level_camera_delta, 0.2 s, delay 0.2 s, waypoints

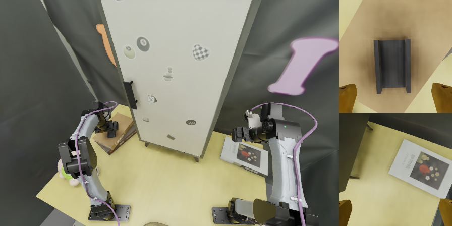R 356 571 375, 0 88 48, 100 0 0, 93. L -400 744 546, -4 95 32, 99 -2 16, 81. Camera 889, -1 73 68, 100 1 0

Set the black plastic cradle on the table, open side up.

L497499502502499502499
